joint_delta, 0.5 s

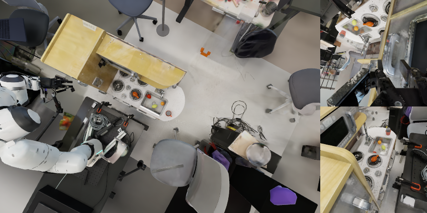R joints 27 28 39 -116 -60 89 133, 378 339 351, 47 -66 -59, 67 70 -24, 36. Camera 492 -351 1275, 7 4 -100, 49 -87 0

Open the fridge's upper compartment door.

R499503482477468518539501
